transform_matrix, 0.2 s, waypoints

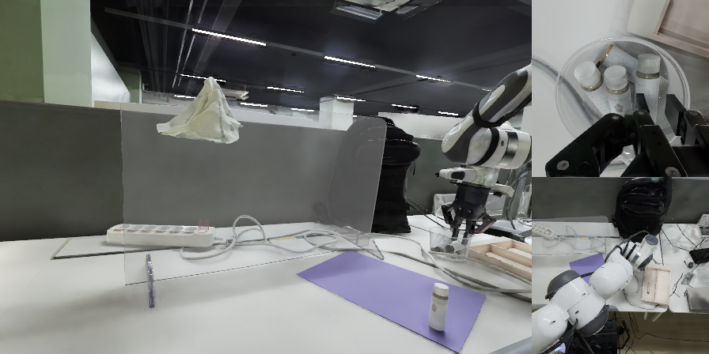R 523 -521 65, 9 6 -99, -99 -9 -10, 24. Camera 47 317 297, 92 -39 -10, -38 -92 5
matrix: 0.099 -0.991 0.091 0.523 -0.994 -0.094 0.057 -0.521 -0.048 -0.096 -0.994 0.065; gripper: 0.024

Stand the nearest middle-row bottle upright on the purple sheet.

matrix: 0.103 -0.990 0.098 0.531 -0.994 -0.100 0.036 -0.531 -0.026 -0.101 -0.995 0.057
